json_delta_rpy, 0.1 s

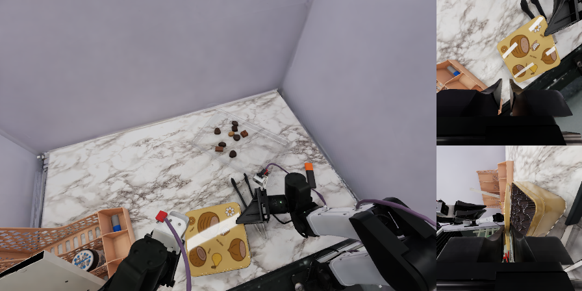R 232 -118 101, 31 93 -18, 1 -19 -98, 13. L 203 84 194, 50 -43 -75, -65 -76 0, 20. Camera 125 -10 756, 50 -17 -85, -34 -94 -1

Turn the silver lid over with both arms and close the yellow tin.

{"right": {"position": {"x": 1.3, "y": -1.1, "z": -1.0}, "rotation": {"roll": 0.0, "pitch": -0.1, "yaw": 0.3}, "grip": 0.00}}
